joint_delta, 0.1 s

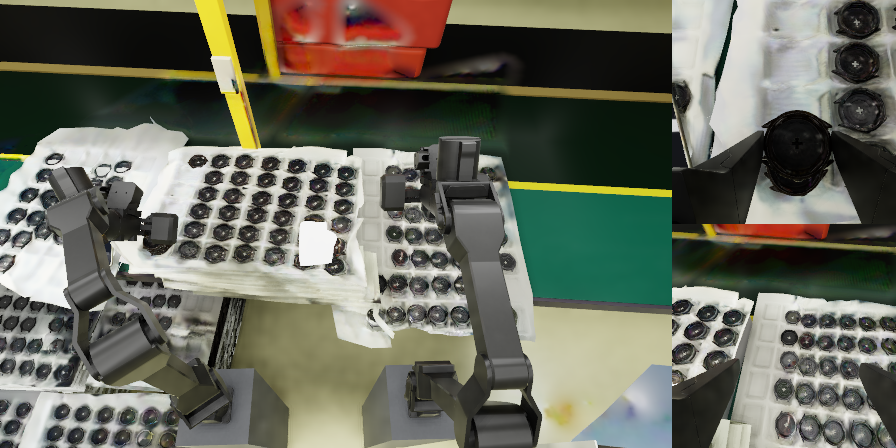R joints 0 69 72 -44 -1 0, 347 -207 268, 76 2 -65, 1 -100 -2, 86. L joints 33 92 74 -49 19 36, 342 366 137, 49 -7 -87, -12 -99 2, 43. Camera -97 -23 848, 53 -2 -85, -3 -100 1

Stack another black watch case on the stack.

L520475466499507521494
